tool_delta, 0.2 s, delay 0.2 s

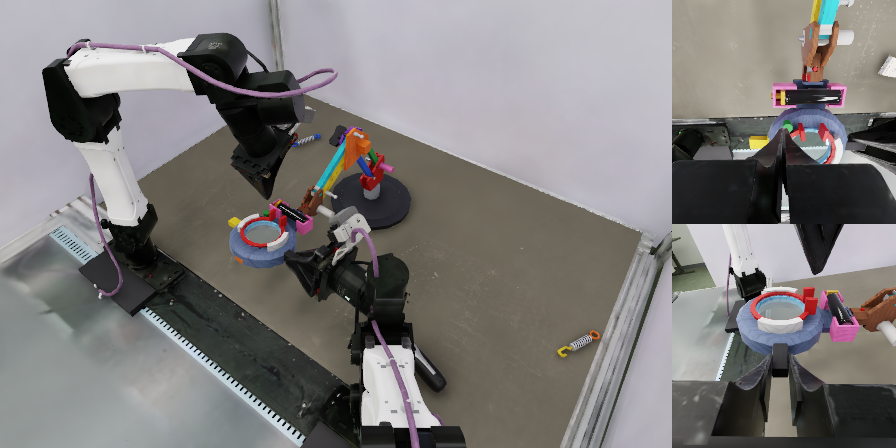R -70 589 472, -77 -7 64, 62 15 77, 16. L -124 539 591, 23 94 24, 81 -5 -59, 0. Camera 776, 0 73 68, 100 1 0

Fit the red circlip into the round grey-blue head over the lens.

R501501500499500500484 L488504511499495504500
